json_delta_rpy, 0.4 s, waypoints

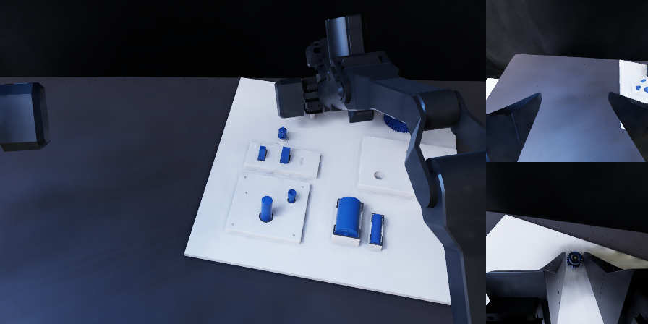R 619 -193 31, 70 6 -71, 9 -100 0, 22. L 350 253 290, 77 1 -63, 1 -100 -1, 86. Camera -103 4 723, 64 -5 -76, -8 -100 0

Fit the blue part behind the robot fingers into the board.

{"right": {"position": {"x": -9.6, "y": -20.7, "z": 24.3}, "rotation": {"roll": 0.0, "pitch": -0.1, "yaw": 0.3}, "grip": 0.57}, "left": {"position": {"x": 0.0, "y": 0.0, "z": 0.4}, "rotation": {"roll": 0.1, "pitch": -0.1, "yaw": 0.0}}}
